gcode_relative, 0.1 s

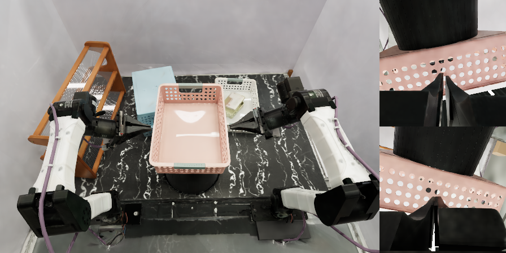R 178 -120 313, 6 83 -56, -96 -11 -26, 0. L 180 154 310, 15 -85 -50, 98 8 17, 0. Camera -199 21 864, 57 0 -82, -2 -100 -1

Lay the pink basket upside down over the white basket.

T1 G91 G1 X0.1 Y0.0 Z0.5
